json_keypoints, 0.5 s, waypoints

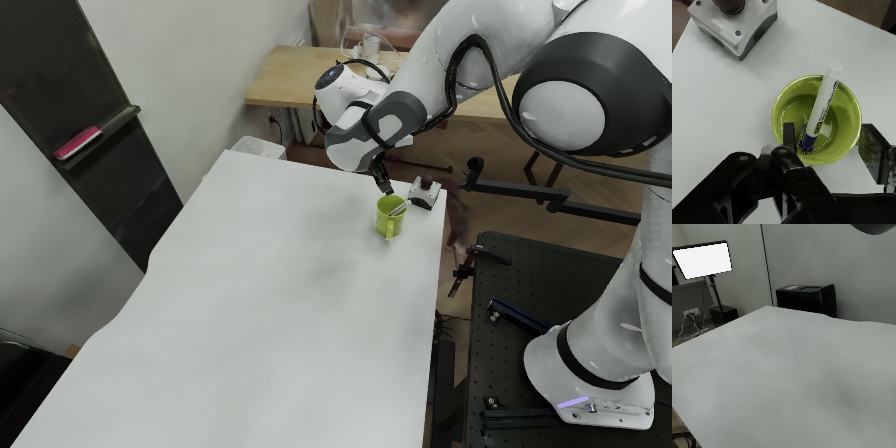R 422 -346 176, -40 -17 -90, -42 91 2, 42. Camera 373 317 830, 17 -60 -78, -96 -27 0
{"arm": {"points": [470.6, -325.2, 284.0, 435.3, -374.0, 175.7, 409.1, -317.9, 176.7]}}

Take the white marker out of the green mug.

{"arm": {"points": [458.7, -319.3, 295.1, 419.3, -370.1, 189.2, 394.2, -314.1, 189.5]}}
